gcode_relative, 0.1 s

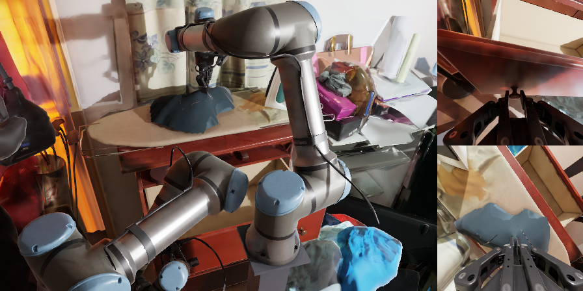R 700 -235 133, -1 0 -100, -83 56 1, 9. L 181 -22 -283, 63 -13 -76, 7 -97 23, 29. Camera -558 28 817, 77 -20 -61, -25 -97 0

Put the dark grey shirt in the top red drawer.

T1 G91 G1 X-1.2 Y-0.3 Z23.8 A0.0 B0.0 C0.0 S0.0
T2 G91 G1 X0.0 Y0.0 Z0.0 A0.0 B0.0 C0.0 S0.0
